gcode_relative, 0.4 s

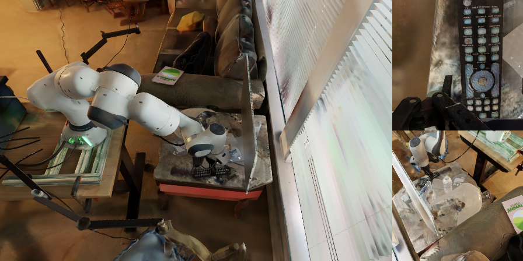R 602 -130 54, -4 1 -100, -4 100 1, 71. Camera 508 -715 1112, 2 63 -78, 100 -3 0

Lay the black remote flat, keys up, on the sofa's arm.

G91 G1 X-1.9 Y1.0 Z-15.9 A-0.1 B-0.3 C-0.1 S70.6
